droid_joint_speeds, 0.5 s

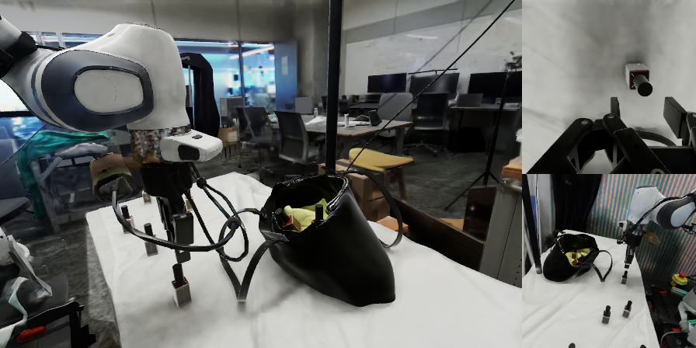R joints -127 23 118 -150 -29 135 14, 408 -50 121, -1 0 -100, 2 100 0, 47. Camera 322 -469 389, 50 80 -32, 84 -55 -5

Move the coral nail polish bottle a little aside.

[0.03, 0.02, -0.03, 0.00, -0.03, -0.01, 0.02, 0.46]
